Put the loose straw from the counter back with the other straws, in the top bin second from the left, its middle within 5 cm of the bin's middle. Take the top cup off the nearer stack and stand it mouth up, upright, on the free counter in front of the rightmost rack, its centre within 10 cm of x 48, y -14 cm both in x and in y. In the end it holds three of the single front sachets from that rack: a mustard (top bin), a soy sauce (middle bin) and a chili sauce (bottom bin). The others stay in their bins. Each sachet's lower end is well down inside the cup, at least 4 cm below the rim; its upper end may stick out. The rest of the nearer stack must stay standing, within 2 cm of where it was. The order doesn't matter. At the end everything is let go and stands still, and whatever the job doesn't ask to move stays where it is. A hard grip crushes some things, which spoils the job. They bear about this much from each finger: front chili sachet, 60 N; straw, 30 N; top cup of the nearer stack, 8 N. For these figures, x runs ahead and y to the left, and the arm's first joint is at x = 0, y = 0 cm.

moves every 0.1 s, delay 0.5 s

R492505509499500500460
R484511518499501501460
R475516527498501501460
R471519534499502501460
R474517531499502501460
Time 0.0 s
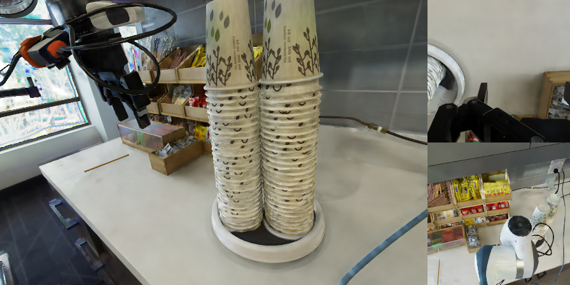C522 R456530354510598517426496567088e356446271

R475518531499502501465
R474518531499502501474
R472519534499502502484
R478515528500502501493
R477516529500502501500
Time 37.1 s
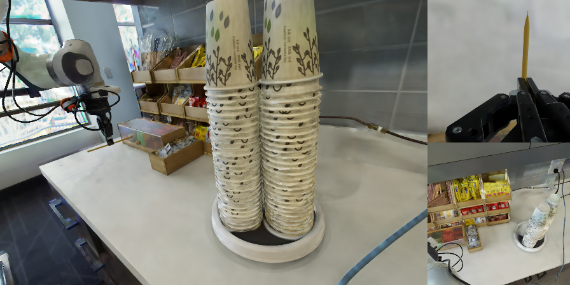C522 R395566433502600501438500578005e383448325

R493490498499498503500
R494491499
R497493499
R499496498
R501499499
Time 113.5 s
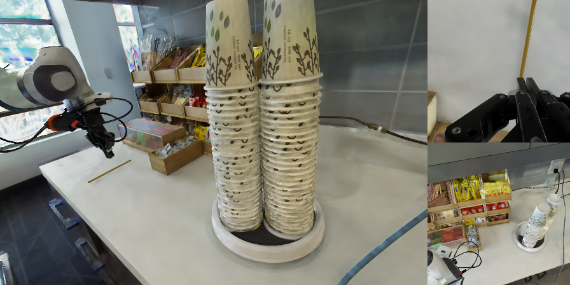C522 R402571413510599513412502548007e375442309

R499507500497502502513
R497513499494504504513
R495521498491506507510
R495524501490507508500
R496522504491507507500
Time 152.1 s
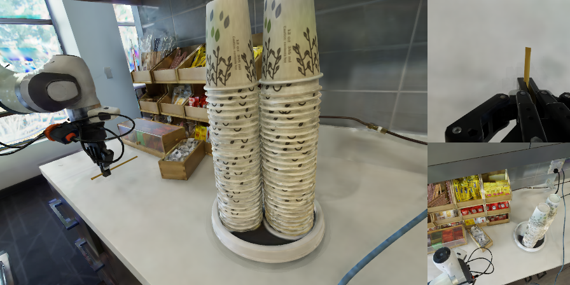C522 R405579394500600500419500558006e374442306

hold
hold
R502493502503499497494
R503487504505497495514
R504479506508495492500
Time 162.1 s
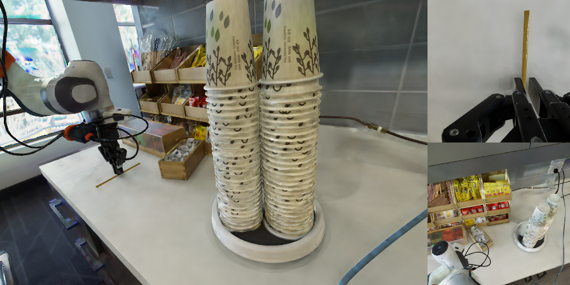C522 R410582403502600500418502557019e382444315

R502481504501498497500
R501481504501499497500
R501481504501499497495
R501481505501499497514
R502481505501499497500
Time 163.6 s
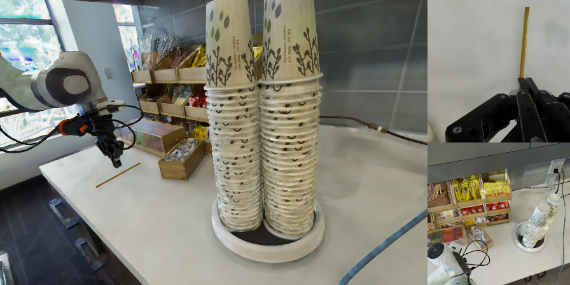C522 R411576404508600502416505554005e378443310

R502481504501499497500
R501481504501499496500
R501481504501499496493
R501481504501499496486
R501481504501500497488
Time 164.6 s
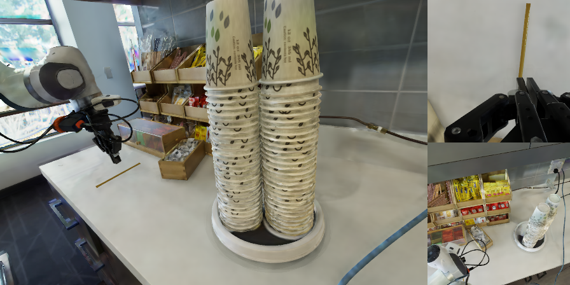C522 R411572404513599504415509553005e375442307

R501481504501499497514
R502481504501499497500
R502482503
R502484503500500498493
R501485503500500498486
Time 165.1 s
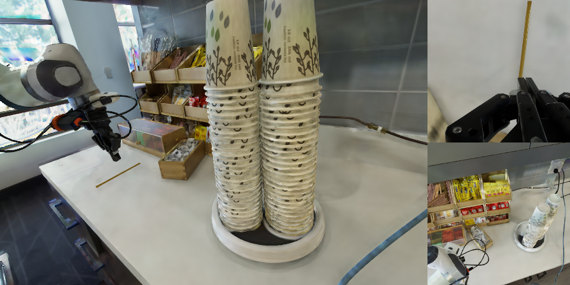C522 R412570405515599505415510552004e374442306

R501486503500500498488
R501486504
R501486504
R501487504
R502490504
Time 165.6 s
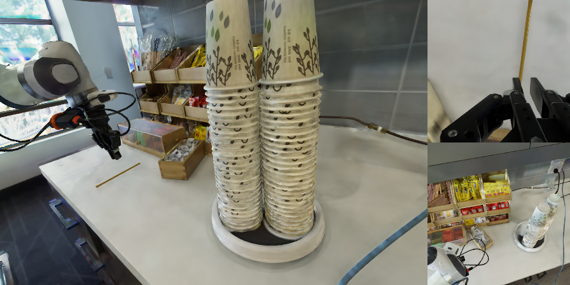C522 R412569405516599506415511552007e373442305

R502495503
R502499502
R501502501
R501503501
R501503501
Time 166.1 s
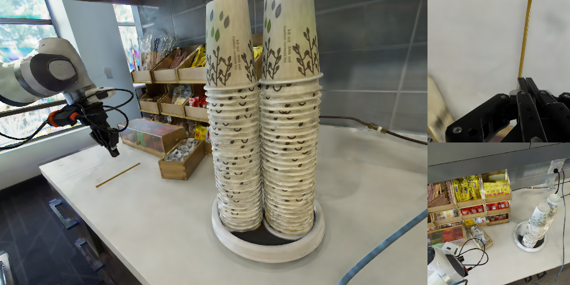C522 R412566405518598506415512552005e372442304

R501503501
R501503501
R500502502
R500501502
R500501502
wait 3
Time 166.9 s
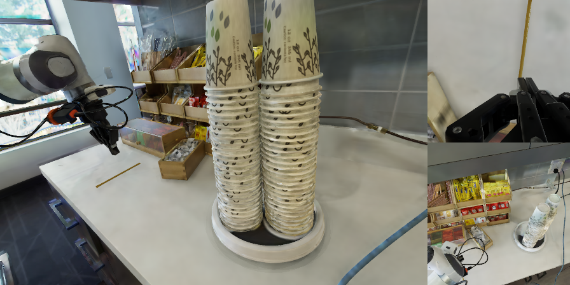C522 R412565405518598505415513552005e372442303

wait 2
R500508499500501503515
R499516498498503507515
R499523497498504510512
R498524498498504511500
R499522499498503510500
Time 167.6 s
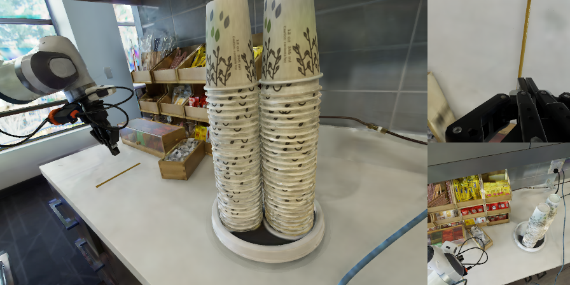C522 R412565406518598505415512552005e373442304

R499517501499502509500
R499514501499501508500
R499509502500500506500
R499508501500500506500
R498508500500500506500
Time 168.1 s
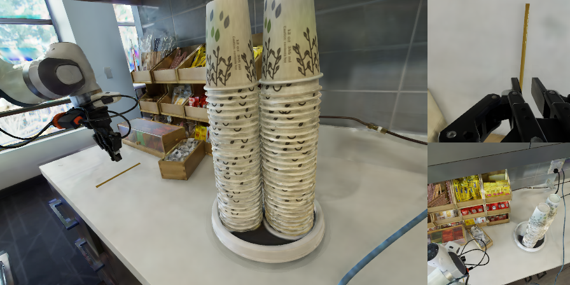C522 R412571404511599502417508555020e375442307

R498509500500501506500
R499508499500501505500
R500506500500500504500
R500503500501500503500
hold
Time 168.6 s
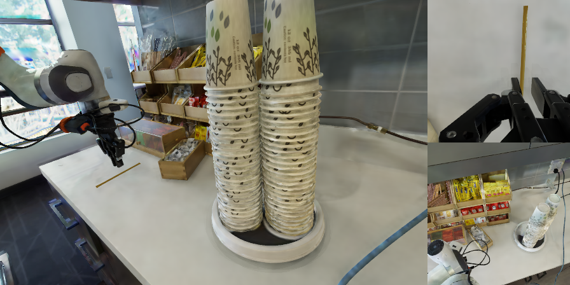C522 R411576404504600500418504557020e379443312

hold
hold
hold
hold
hold
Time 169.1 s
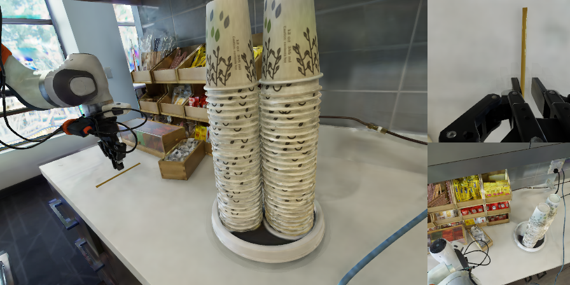C522 R411578404502600499419502558020e381444313

hold
R497500500
R497500500
R498500500
R498505498
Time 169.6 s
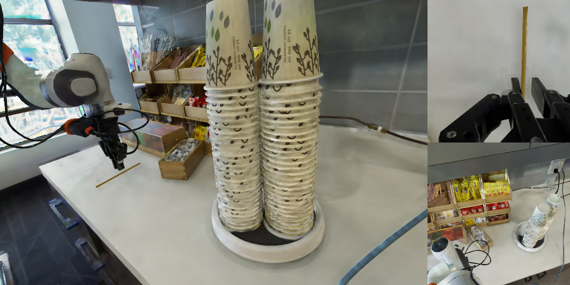C522 R412578404500600500418500558020e381444313

R498509497
R497511497
R498513497
R499513498
R500511499
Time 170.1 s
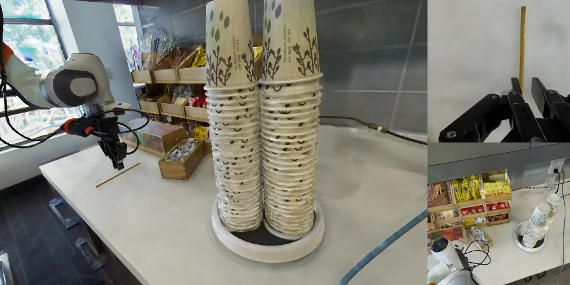C522 R411578404500600500418500557020e381444313

R500510499
R501508499
R501508499
R502506499
R502504498
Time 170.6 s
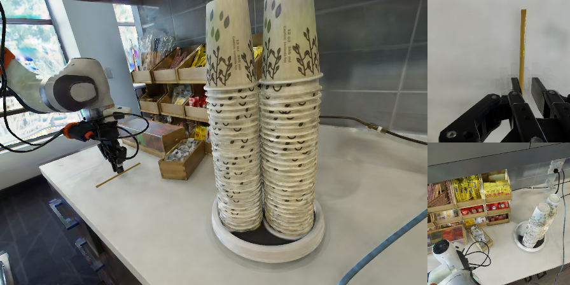C522 R410581404499600501418499557020e382444314

R502503498499500499484
R502502498499500499484
R502502499499500499487
R502502499
R502502499
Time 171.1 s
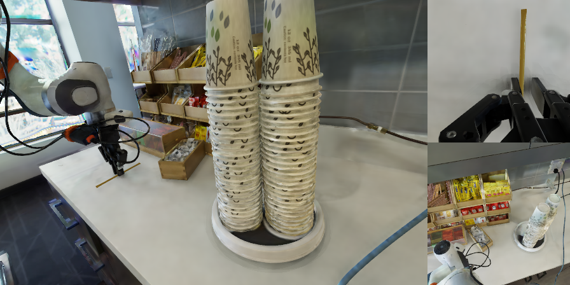C522 R410584404499600501418498557020e383445316

R501502499
R501502499
R501502499
R500502499
hold
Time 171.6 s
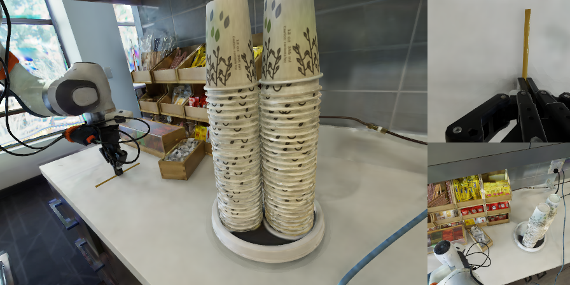C522 R410584404499600501418499557005e383445316

hold
hold
hold
hold
hold
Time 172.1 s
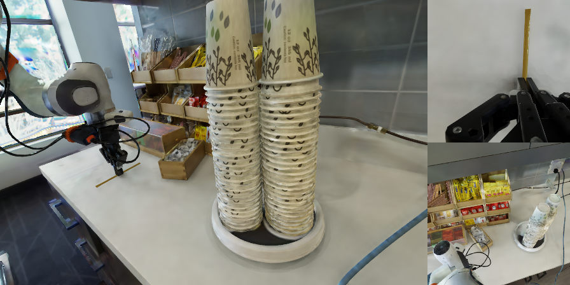C522 R410584404500600500418500557005e383445316

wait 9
R500495499
R500489499
R501481500500499498495
R502473501501498495495
R504465503503496490495
R504458504505495486495
R501458503505495485495
R499461501505496486495
R498470498504497490495
R498478496503498494495
R498484496502499497495
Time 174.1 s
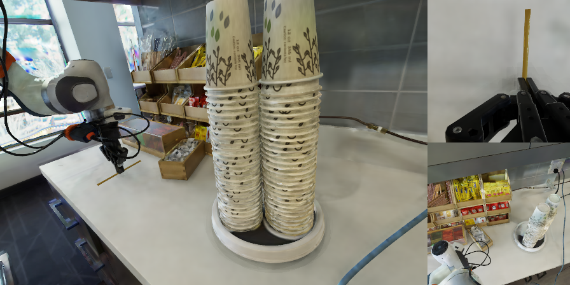C522 R412580405506600501416504555005e381444314

R498487497502500498495
R498488498
R498488498
R498488498
R498491498
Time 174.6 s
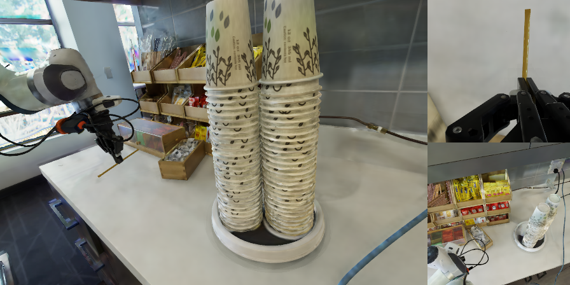C522 R413573405516599504415511552005e377443309

R498495498
R498499499
hold
R499502501
R499502502
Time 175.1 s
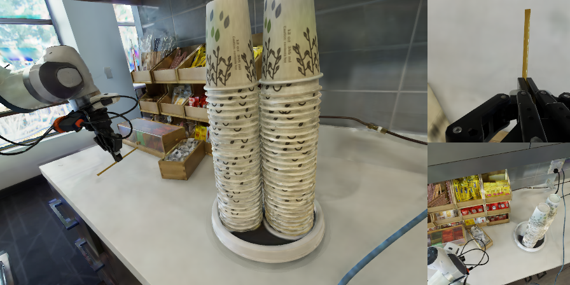C522 R413571405517598506415512552005e375442307

R500502502
R500501502
R500501502
R500501502
R500501502
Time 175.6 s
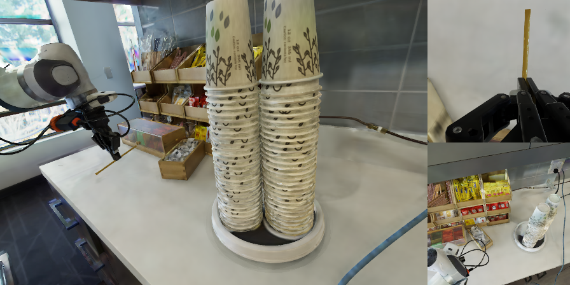C522 R412570405518598506416512552005e374442305

R500501502
R500501502
R501500502
hold
hold
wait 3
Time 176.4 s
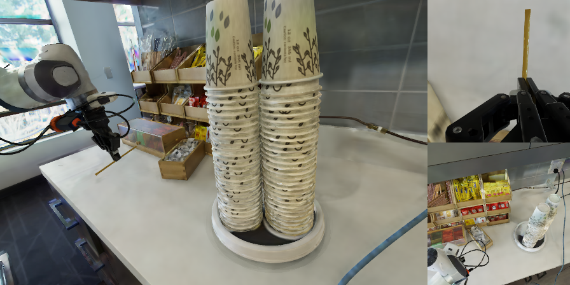C522 R412570405517598506416512553005e374442306

hold
R503491502501498497495
R505482506502497495495
R509468510503494491495
R512457511504493488495
R514448512505492486495
R514444511505491485495
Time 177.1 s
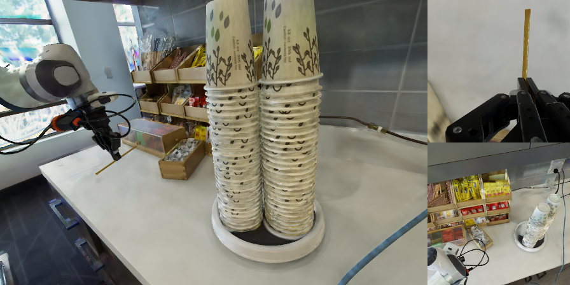C522 R412570405517598506415512552005e374442306

R515443511505491484495
R515444511505491484495
R515445511505491484495
R515446511505491484495
R516446511505491484495
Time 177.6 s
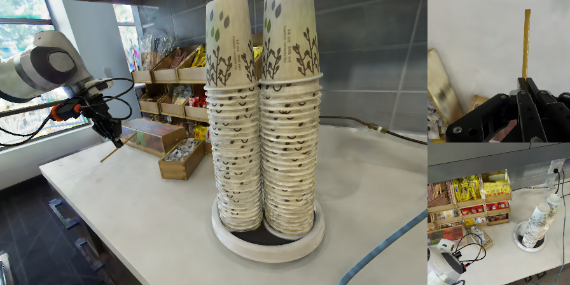C522 R416557412526596513413518546005e371442302

R516446512505491484495
R516445512505491484495
R516445513505491484495
R516445514506491484495
R516446515506491484495
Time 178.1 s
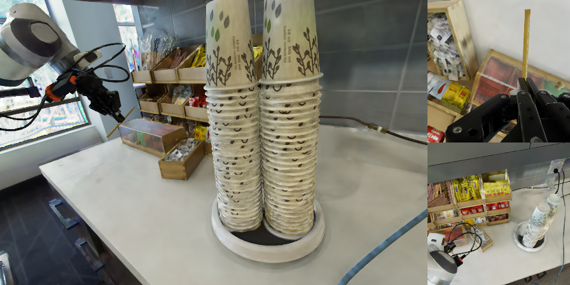C522 R420537418540588523412530537005e365441295

R516446517506490484495
R516447518506490484495
R516448521506491484495
R517449523507492484495
R520452528507494484495
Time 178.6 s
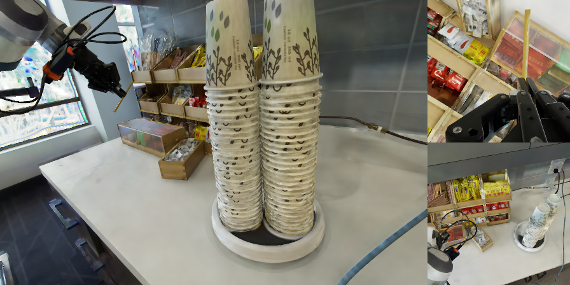C522 R425517423552579533415543530005e361442291

R523455533507496485495
R525466540507500487495
R526477546507504490495
R523487545506505493495
R525493546506507495495
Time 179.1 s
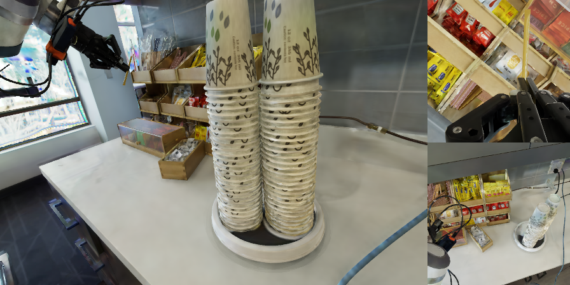C522 R432498430562565543422557526005e361442291

R527495546506508496495
R525496543506507497495
R527499545506507499495
R530501545507508500495
R528501542506507500495
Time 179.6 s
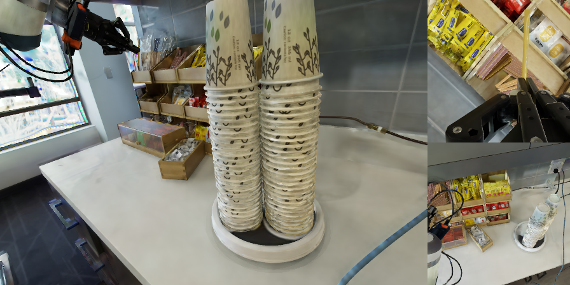C522 R440489440571554544431566531005e364442299

R529504544507507501495
R530505545507507501495
R526505542506507501495
R524509542506507503495
R522511540506507504495
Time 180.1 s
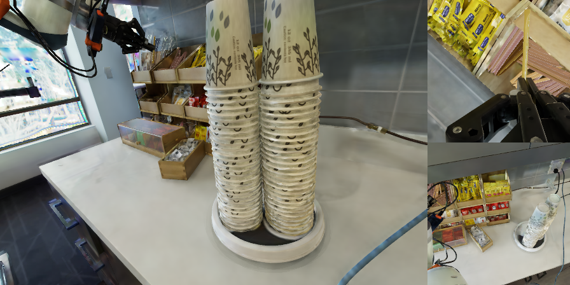C522 R452488454578550538438566542005e379444313

R516509534506505503495
R513512527505504504495
R509514520504504505495
R506514516504503505495
R502511513503503505495
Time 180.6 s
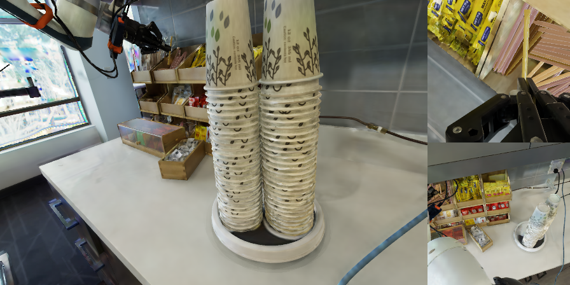C522 R462490463580550532441563551005e391449324

R499511511503502505495
R497509510502501505495
R496509509502501504495
R496507508501501503495
R495508507501500503495
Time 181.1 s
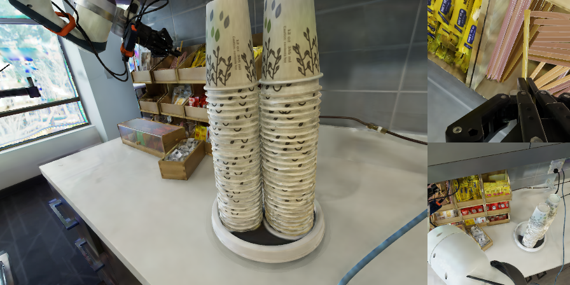C522 R469496469579555529440557556005e398455332

R494509508500499503495
R493511508500499503495
R493510508500498503495
R493510509
R493509509500498502514
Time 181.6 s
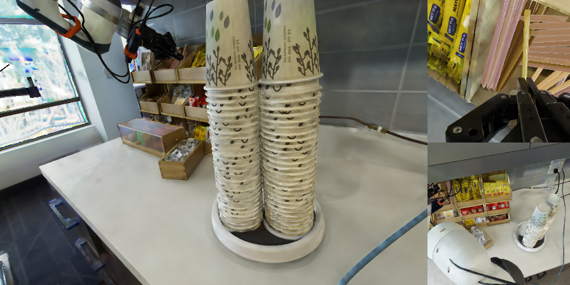C522 R470499470577558527439553559005e400457334

R493509509500498501496
R493508509
R493505508501498501491
R494501507
R497498505
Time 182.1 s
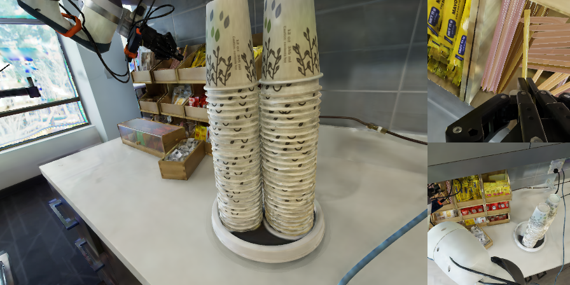C522 R470499470576560527438552559005e400458335

R500497503
R501498501
hold
hold
hold
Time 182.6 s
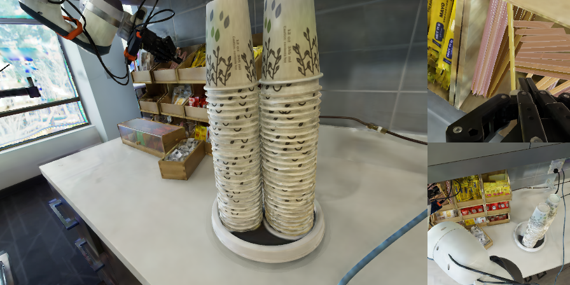C522 R468502471574561527437551558004e401458336

hold
hold
R493495495499499497496
R487489491498498495514
R476479482496496490500
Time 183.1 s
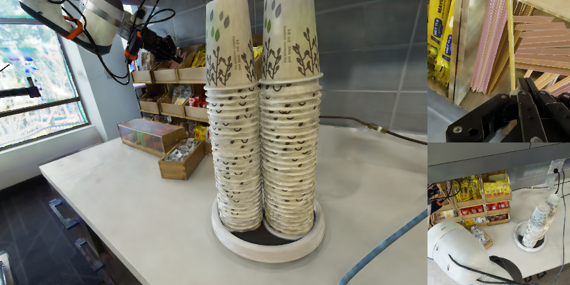C522 R469501472574561528436551558004e400458335

R467469472495495486500
R464469462495493486492
R465473454495492488485
R471480452495493491489
R476490446495492495500
R479498443495492499500
R480502439495491501500
